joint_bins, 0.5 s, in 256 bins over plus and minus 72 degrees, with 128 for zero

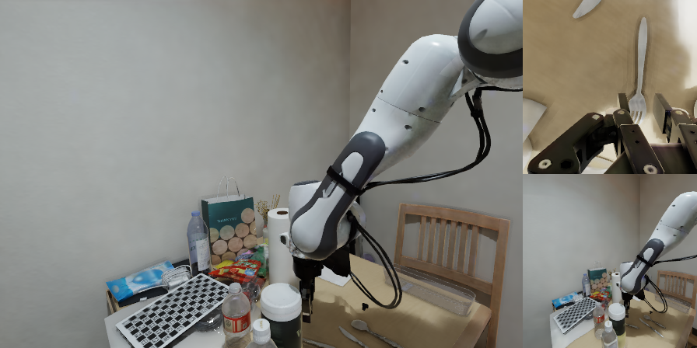R joints -1 34 4 -116 -4 151 -29, 595 37 80, 0 0 -100, -58 81 0, 30. Camera 175 471 539, 80 -58 -15, -59 -80 -4

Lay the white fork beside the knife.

129 133 127 126 127 135 129 86
